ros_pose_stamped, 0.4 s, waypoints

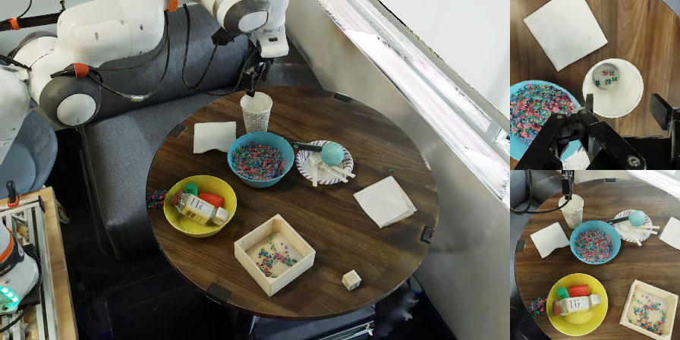R 719 186 171, -7 10 -99, 76 65 1, 66. Camera 360 -745 1010, 23 60 -76, 93 -36 0
pose: {position: {x: 0.7191, y: 0.1859, z: 0.1714}, orientation: {x: -0.419, y: -0.906, z: -0.029, w: 0.053}}
gripper: {position: 0.0665}

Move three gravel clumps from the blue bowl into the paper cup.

pose: {position: {x: 0.7169, y: 0.1859, z: 0.1743}, orientation: {x: -0.424, y: -0.904, z: -0.025, w: 0.055}}
gripper: {position: 0.0664}
